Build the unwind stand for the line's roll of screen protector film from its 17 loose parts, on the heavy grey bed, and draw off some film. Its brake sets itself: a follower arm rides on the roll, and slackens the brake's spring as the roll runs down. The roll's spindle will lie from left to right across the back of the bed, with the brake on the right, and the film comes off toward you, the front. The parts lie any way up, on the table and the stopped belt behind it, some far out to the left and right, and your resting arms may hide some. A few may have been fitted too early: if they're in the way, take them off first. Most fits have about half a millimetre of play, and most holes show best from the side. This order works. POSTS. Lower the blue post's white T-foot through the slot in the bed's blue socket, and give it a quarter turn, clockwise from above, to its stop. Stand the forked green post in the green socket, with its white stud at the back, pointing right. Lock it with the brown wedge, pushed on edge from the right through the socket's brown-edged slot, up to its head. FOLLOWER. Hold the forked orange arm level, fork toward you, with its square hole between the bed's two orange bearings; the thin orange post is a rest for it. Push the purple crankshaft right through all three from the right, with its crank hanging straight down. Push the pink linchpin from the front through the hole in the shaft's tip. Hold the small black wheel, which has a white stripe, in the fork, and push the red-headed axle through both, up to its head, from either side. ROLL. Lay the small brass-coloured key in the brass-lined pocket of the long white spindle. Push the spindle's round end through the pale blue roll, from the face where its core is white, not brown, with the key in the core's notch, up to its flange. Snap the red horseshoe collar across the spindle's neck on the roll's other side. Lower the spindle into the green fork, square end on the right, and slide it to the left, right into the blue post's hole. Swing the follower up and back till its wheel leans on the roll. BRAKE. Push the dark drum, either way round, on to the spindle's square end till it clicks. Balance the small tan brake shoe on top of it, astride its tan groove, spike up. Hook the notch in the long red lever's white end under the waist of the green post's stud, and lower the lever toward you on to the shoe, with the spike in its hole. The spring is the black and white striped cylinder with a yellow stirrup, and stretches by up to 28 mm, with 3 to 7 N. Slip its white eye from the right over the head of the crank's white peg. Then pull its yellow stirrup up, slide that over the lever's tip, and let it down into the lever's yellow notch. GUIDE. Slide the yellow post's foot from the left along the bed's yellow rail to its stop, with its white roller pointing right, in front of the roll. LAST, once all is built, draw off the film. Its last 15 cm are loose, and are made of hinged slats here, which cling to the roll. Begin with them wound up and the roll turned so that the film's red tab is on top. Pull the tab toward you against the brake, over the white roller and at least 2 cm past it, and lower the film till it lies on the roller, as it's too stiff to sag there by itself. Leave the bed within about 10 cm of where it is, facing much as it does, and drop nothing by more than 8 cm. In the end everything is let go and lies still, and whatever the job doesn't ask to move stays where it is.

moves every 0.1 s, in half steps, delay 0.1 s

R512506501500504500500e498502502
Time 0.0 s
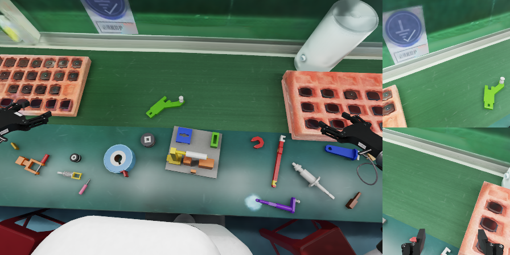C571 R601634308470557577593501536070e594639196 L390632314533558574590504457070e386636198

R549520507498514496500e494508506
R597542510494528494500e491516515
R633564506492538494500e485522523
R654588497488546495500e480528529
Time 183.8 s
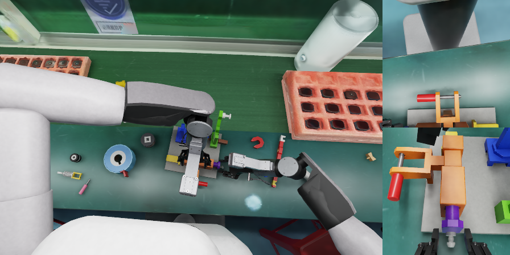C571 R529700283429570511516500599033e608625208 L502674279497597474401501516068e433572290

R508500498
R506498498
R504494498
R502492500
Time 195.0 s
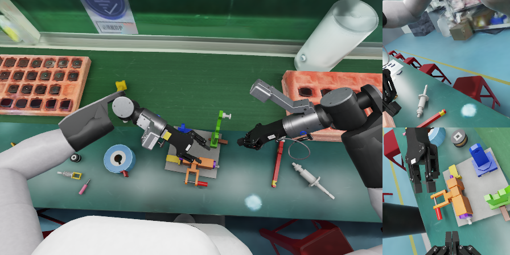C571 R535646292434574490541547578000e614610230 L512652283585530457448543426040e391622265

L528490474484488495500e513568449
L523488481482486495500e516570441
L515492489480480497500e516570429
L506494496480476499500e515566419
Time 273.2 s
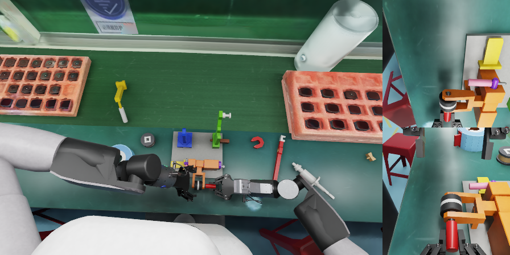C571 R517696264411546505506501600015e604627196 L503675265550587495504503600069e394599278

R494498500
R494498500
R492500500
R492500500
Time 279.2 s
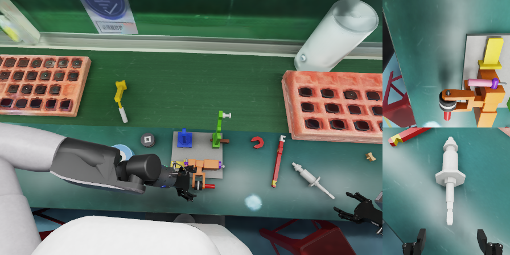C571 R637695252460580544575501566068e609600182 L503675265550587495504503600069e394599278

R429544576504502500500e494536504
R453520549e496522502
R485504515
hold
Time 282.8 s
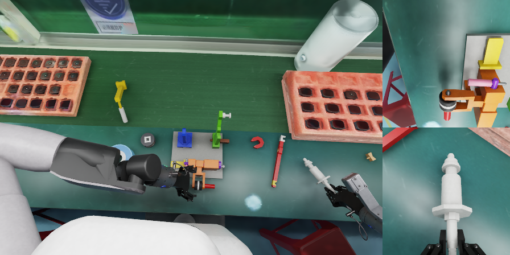C571 R630696265491584553588482545014e597606168 L503675265550587495504503600069e394599278

R506480504505528478490
R506482502503528478490e448536471
R508482502503530476490e448544475
R505480512507530478490
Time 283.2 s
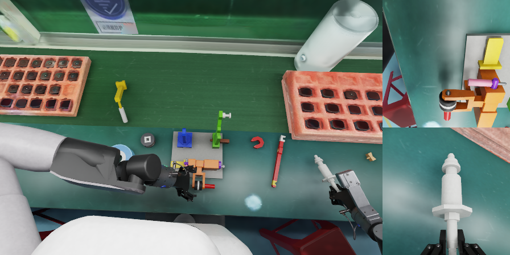C571 R633693265518583553590465525014e588610162 L503675265550587495504503600069e394599278

R503482510507528478490
R504482508505528478490
R502482508505528478490
R505482510505528478490
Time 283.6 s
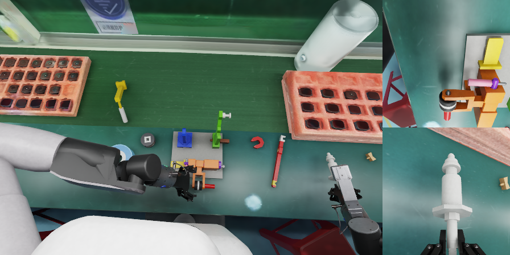C571 R636689265543576549585448505014e581618160 L503675265550587495504503600069e394599278

R502484508505530478490
R505488510507530478490
R501494512507528478490
R499508510505516488490
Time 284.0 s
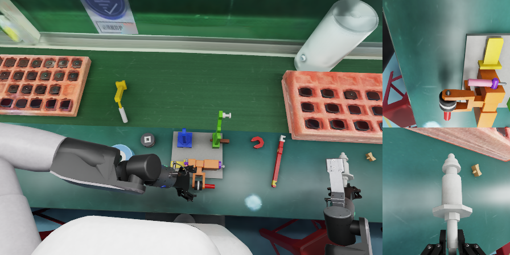C571 R639686266566565538573434486014e575629164 L503675265550587495504503600069e394599278

R494518508504506498490
R500520500
R498518500
R500516500
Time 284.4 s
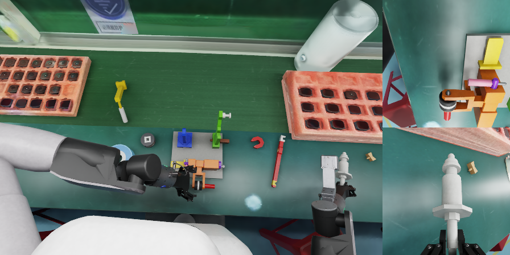C571 R638689267570562536570432481014e571635167 L503675265550587495504503600069e394599278

R502514500500502498490
R502512498
R498512500
R500510500
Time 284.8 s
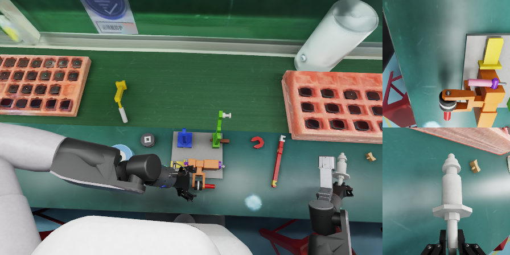C571 R638692267570561536570431481014e571636167 L503675265550587495504503600069e394599278

R500508500
R502508498500502498490
R500508498
R498510500
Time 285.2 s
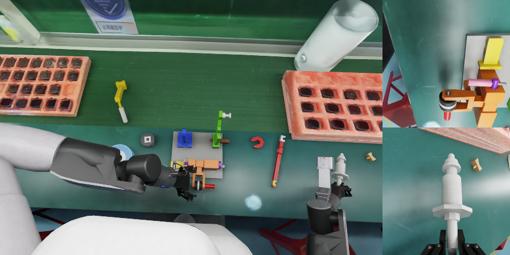C571 R638693267571561535569431480014e570637168 L503675265550587495504503600069e394599278

R500508500
R502508500
R502508500
R500508500500502498490
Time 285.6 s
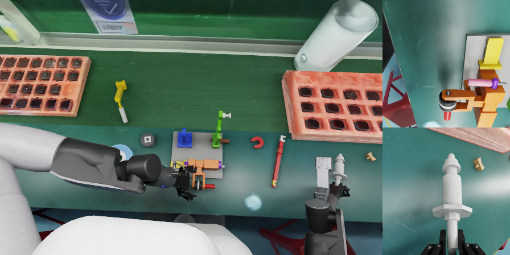C571 R639695267571561535569431480014e570638168 L503675265550587495504503600069e394599278

R500508500
R498508500
hold
hold
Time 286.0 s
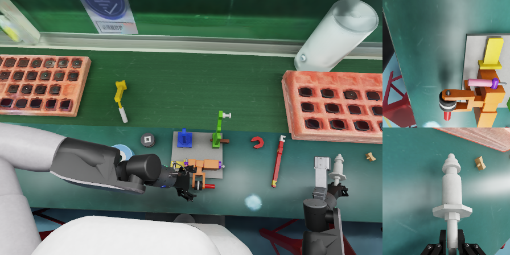C571 R638697267572561534569430480014e569639169 L503675265550587495504503600069e394599278

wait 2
R500504500
R500506500
R500508500
R500508500
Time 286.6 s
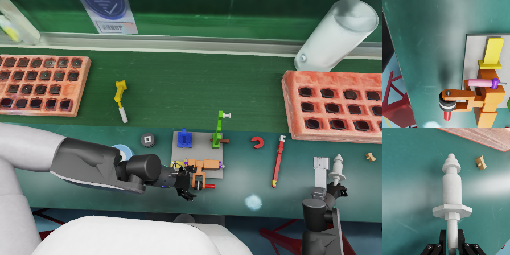C571 R638698267572560534569430480014e569639169 L503675265550587495504503600069e394599278

R500510500502500502490
R500510500
R500510500
R500508500
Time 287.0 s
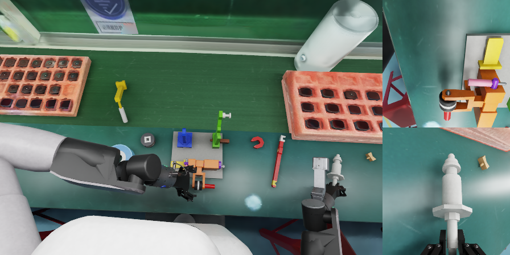C571 R638699267571561535569431479014e569639169 L503675265550587495504503600069e394599278

R500506500
R500506500
R500508500
R500508500
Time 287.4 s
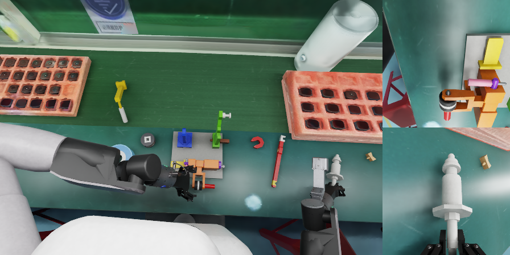C571 R639701267571561535569431479014e568640170 L503675265550587495504503600069e394599278

R500508500
R500506500
R498506500
R500506500
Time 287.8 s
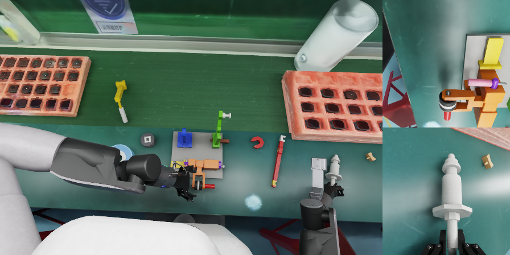C571 R638702267571561535569431479014e568640170 L503675265550587495504503600069e394599278

R500506500
R500506500
R500506500
hold
